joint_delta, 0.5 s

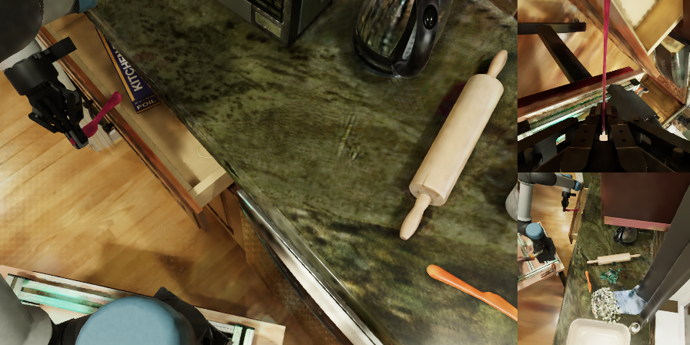R joints -126 -56 101 -87 -104 34, 177 365 9, -23 -74 -64, 52 -65 56, 3. Camera 82 -119 798, 28 21 -94, 60 -80 0

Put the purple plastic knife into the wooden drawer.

R500581399666462484497
